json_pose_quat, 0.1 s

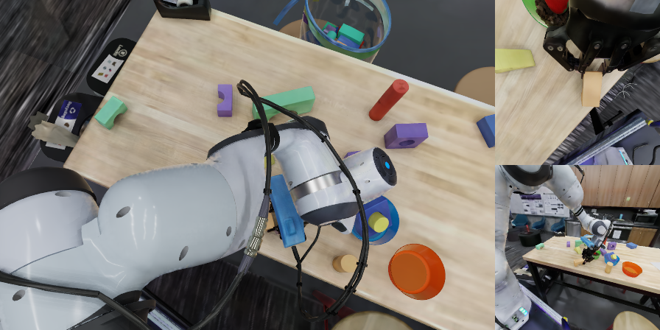R 410 -202 23, -40 35 -85, -67 -75 0, 36. Camera 274 -230 876, 25 17 -95, 55 -83 0
{"arm": {"position": [0.410, -0.202, 0.023], "rotation": [0.097, -0.898, 0.343, 0.258], "gripper": 0.036}}

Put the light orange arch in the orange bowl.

{"arm": {"position": [0.411, -0.203, 0.022], "rotation": [0.096, -0.897, 0.344, 0.259], "gripper": 0.000}}
